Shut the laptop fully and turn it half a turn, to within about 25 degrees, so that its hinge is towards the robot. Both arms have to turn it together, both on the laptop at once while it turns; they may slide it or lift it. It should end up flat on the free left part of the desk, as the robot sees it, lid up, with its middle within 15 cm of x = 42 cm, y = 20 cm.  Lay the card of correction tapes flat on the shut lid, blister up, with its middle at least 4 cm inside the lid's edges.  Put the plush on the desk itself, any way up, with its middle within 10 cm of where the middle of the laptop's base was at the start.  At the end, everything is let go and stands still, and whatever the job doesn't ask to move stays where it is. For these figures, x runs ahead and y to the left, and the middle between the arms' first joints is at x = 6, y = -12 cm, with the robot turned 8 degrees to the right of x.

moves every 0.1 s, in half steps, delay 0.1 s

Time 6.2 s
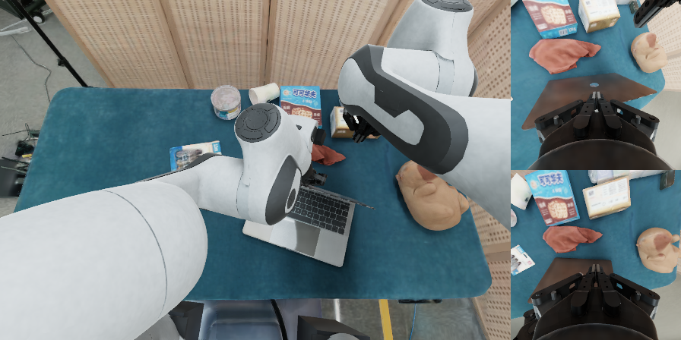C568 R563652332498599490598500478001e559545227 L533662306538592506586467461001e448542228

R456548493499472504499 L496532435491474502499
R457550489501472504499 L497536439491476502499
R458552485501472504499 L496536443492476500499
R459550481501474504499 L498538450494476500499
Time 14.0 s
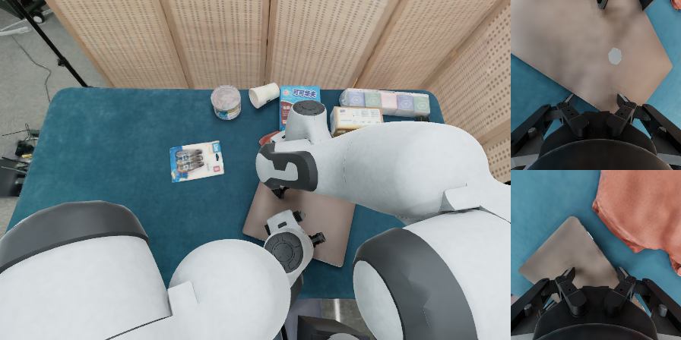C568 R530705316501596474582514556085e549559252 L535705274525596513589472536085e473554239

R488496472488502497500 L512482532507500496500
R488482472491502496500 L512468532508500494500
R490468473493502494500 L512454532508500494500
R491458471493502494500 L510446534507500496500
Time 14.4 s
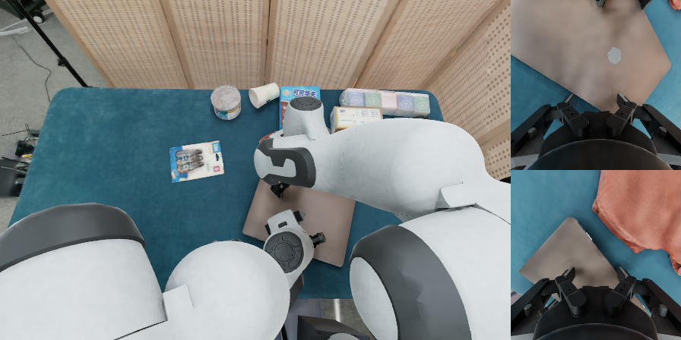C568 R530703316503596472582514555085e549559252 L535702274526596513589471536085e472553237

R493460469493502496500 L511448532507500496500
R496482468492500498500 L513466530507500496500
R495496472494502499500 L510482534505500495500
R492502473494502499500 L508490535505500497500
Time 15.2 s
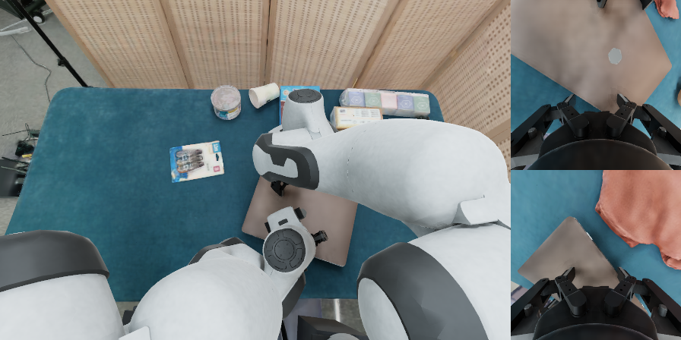C568 R530698316504596471582513555085e549557249 L535697274525596513589472536085e468550233

R492498473494502499500 L514484534508500494500
R490498473494502499500 L514484533508500494500
R490498473494502499500 L514484533507500496500
R490498473494502499500 L512486532507500496500
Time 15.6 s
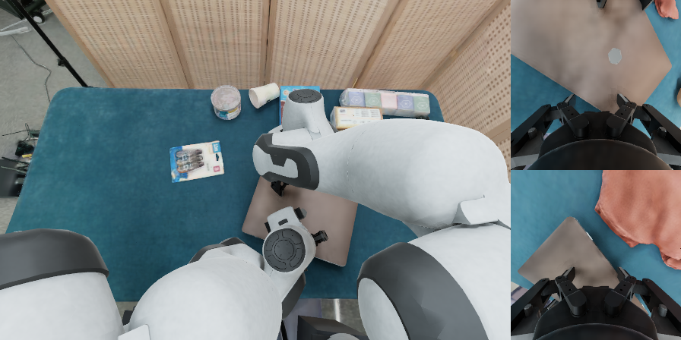C568 R530698316504596472582513555085e549557249 L535697274525596513589471536085e468550233

R491498471492502498500 L514484533507500496500
R492498473492502498500 L512484534507500496500
R492498473494502499500 L512484532507500496500
R492498473494502499500 L512484534505500495500
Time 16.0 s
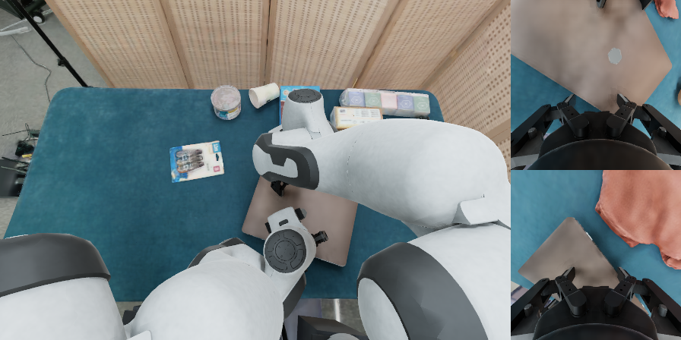C568 R530698316504596471582513555085e549557249 L535697274525596513589472536085e468550232

R492498473494502499500 L514484534506500493500
R492498473494502499500 L514484533508500494500
R492498473494502499500 L512484532507500496500
R491498471494502499500 L512486532507500496500
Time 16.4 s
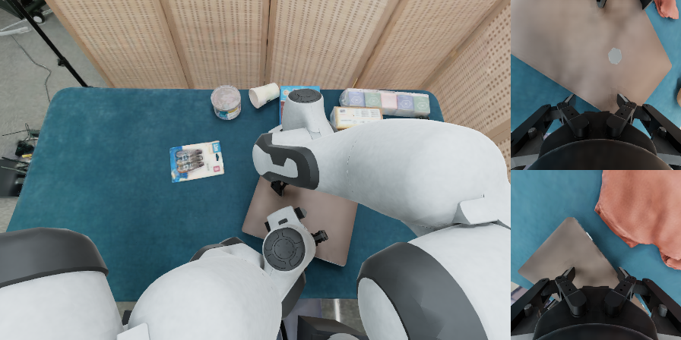C568 R530698316504596472582513555085e549557249 L535697274526596513589471536085e468550233

R491498471494502499500 L512486532507500496500
R492498473494502499500 L512484534507500496500
R492498473494502499500 L514484533507500496500
R492498473494502499500 L514484533507500496500
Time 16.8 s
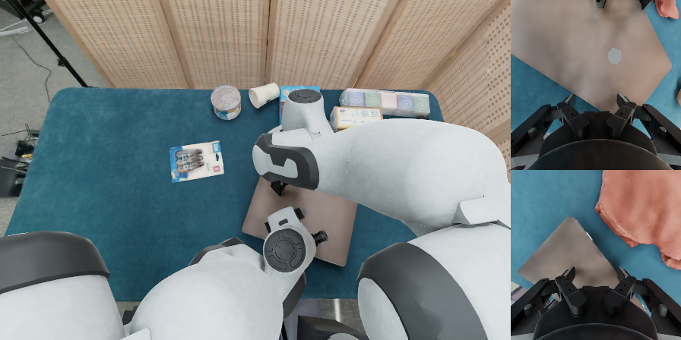C568 R530698316504596472582513555085e549557249 L535697274525596513589472536085e469550232

R492498473494502499500 L514484533507500496500
R492498473494502499500 L514484533507500496500
R492498473494502499500 L514484533506500493500
R492498473494502499500 L514484533506500493500
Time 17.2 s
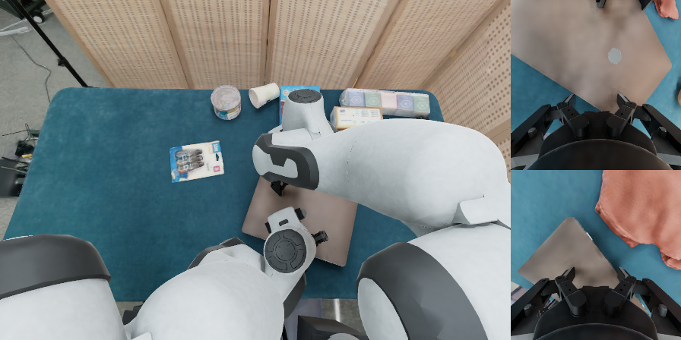C568 R530698316504596472582513555085e549557249 L535697274525596513589472536085e469550232

R492498473494502499500 L512486534507500496500
R493484471492504498500 L511472532507502496500
R493472469492504498500 L511460530507502496500
R493464469494508499500 L505452530505506495500
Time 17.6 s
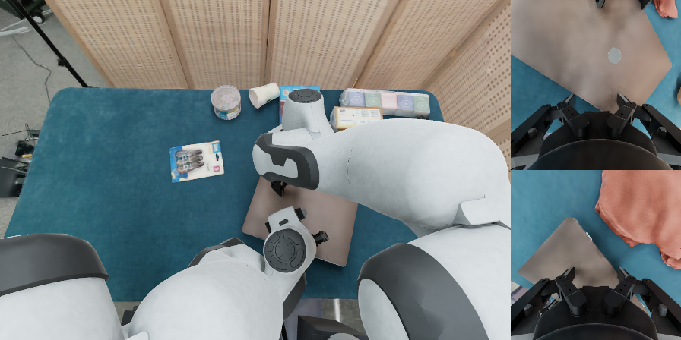C568 R530695316504596472583513554085e549556247 L535694274526596513589471534085e466548231

R493466469494512499500 L501456527507508498500
R497480464492518500500 L496468526507512498500
R499486465492522500500 L494472523507516498500
R499492463494528500500 L488478524505520495500
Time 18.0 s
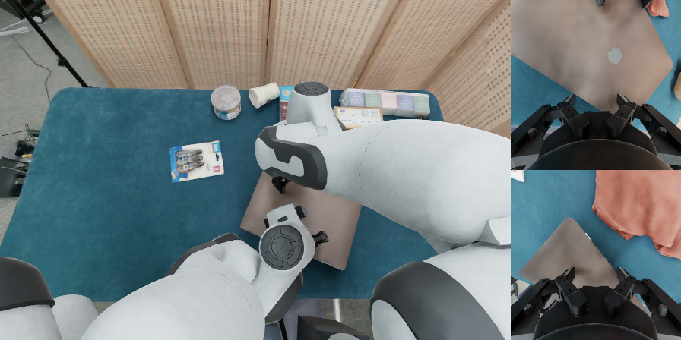C568 R531691315500596471588513545085e550553244 L532691272526596510592473527085e461546228

R498494460494530500500 L486482523505522497500
R494498457496534501500 L482484522507526498500
R492498459496536501500 L482482522509528498500
R486496459498538500500 L477480525509528496500
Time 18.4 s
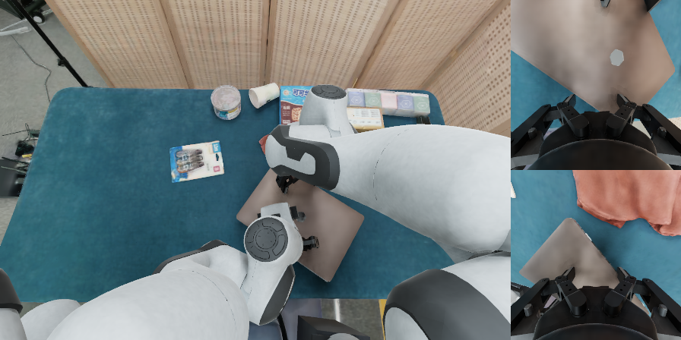C568 R534691312493596472596513523085e552552242 L524691271525597505596475509085e457544227

R481496460496538501500 L477480527509528496500
R475496461498540501500 L476482529509530496500
R471496462498540501500 L476482529509530496500
R462494462500538500500 L473482532509528496500
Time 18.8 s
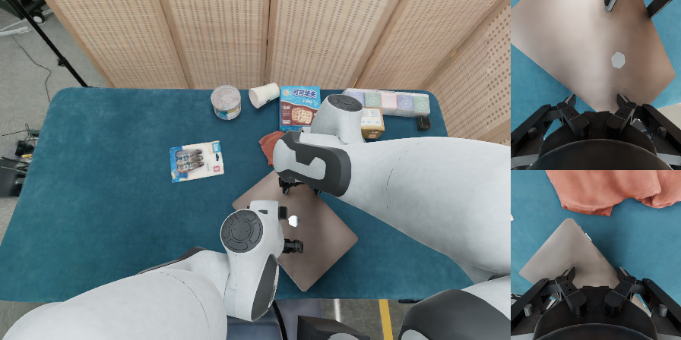C568 R534691308486596476599513495085e553549238 L514691272525597502596476487085e452543225

R456494464500538500500 L473480532510530494500
R451494467500538500500 L470480536510530494500
R448494468500538502500 L472480536510530494500
R444494469502538500500 L474482537510530494500
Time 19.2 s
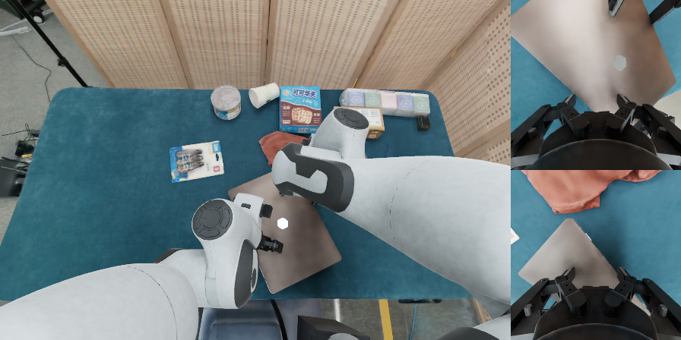C568 R530691305482597482594512469085e553547233 L501691275525597500591477466085e447542224

R441494471502540500500 L474484537508530494500
R437492472502540500500 L477484535506530493500
R437490474502538500500 L477482535506532493500
R436490477502538499500 L481482534504532493500
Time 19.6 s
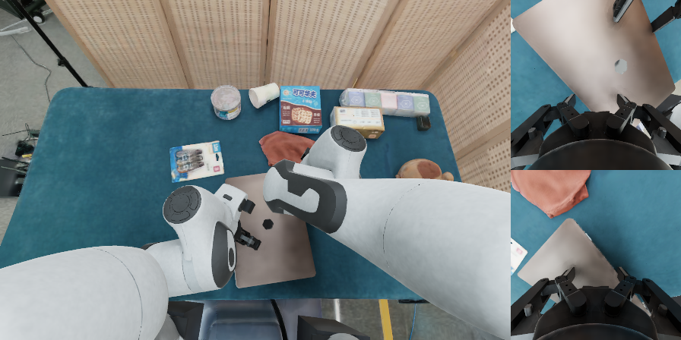C568 R525691300479597490582512444085e551545228 L489692281526597498582477447085e443541224

R434490477502538499500 L484484531502530492500
R435490479504540501500 L488486530502530492500
R437488482504540501500 L491486529502532492500
R438486484504538499500 L496488524500532492500
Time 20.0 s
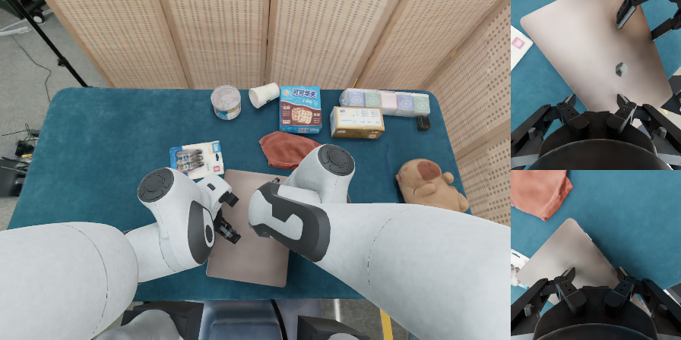C568 R518691295480598498563511423085e550544224 L479691287527596495569477431085e440541226

R435484488504538499500 L497490522496532493500
R436482490504540499500 L501492519496532493500
R438482491504540499500 L504492516494532492500
R437482494504538499500 L505494512494532492500
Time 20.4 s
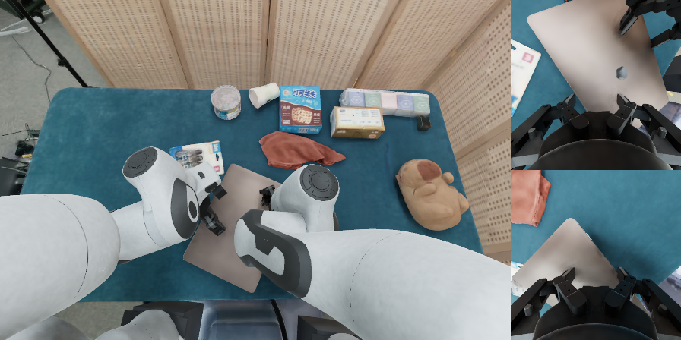C568 R512691290484599503540510409085e548543220 L473691293528595489552475418085e439542230

R437482496506538500500 L504494507491532494500
R435482502506536501500 L507492506491530494500
R437480505506536501500 L506492501491530496500
R438480509506534501500 L505494497489528495500
